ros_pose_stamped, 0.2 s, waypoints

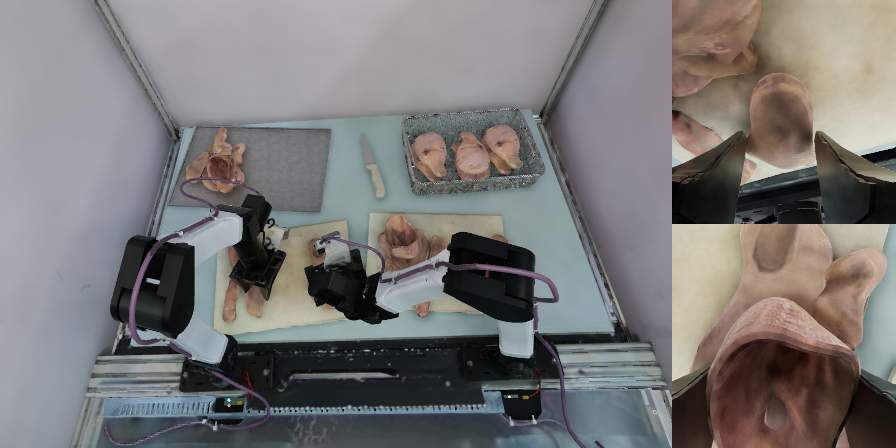R 210 68 28, 76 31 -57, 36 -93 -2, 76. L 188 249 29, -4 -5 -100, -40 -91 6, 48. Camera -200 16 931, 53 4 -85, -2 -100 -6
right_pose: {position: {x: 0.2105, y: 0.0684, z: 0.0276}, orientation: {x: -0.872, y: -0.158, z: -0.454, w: 0.095}}
right_gripper: {position: 0.0761}
left_pose: {position: {x: 0.1883, y: 0.2485, z: 0.0292}, orientation: {x: 0.978, y: -0.206, z: -0.016, w: 0.028}}
left_gripper: {position: 0.0484}

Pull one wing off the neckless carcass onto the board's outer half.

right_pose: {position: {x: 0.2028, y: 0.0549, z: 0.0111}, orientation: {x: -0.884, y: -0.182, z: -0.426, w: 0.065}}
right_gripper: {position: 0.0537}
left_pose: {position: {x: 0.1910, y: 0.2438, z: 0.0260}, orientation: {x: 0.977, y: -0.211, z: -0.006, w: 0.039}}
left_gripper: {position: 0.0287}
